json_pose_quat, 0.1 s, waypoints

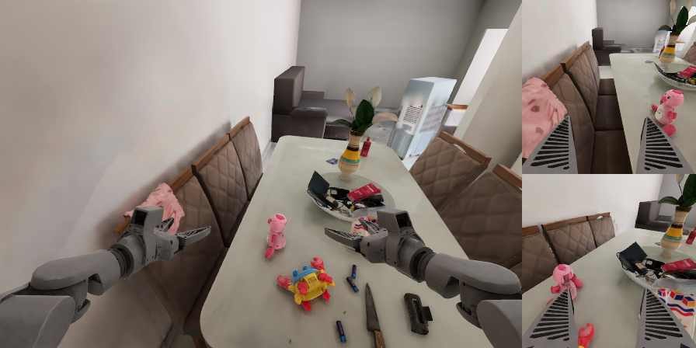R 518 -244 213, 85 26 -46, 29 -96 0, 119. L 521 237 214, 85 -26 -46, -30 -96 0, 119. Base. Camera 52 23 691, 85 -1 -52, 0 -100 1
{"right": {"position": [0.518, -0.244, 0.213], "rotation": [0.076, -0.844, -0.125, -0.516], "gripper": 0.119}, "left": {"position": [0.521, 0.237, 0.214], "rotation": [0.078, 0.844, -0.128, 0.515], "gripper": 0.119}, "base": [0.000, 0.000, 0.000]}

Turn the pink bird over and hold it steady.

{"right": {"rotation": [0.075, -0.845, -0.122, -0.516]}, "left": {"position": [0.521, 0.238, 0.214], "rotation": [0.076, 0.844, -0.128, 0.515]}, "base": [0.010, -0.001, 0.004]}
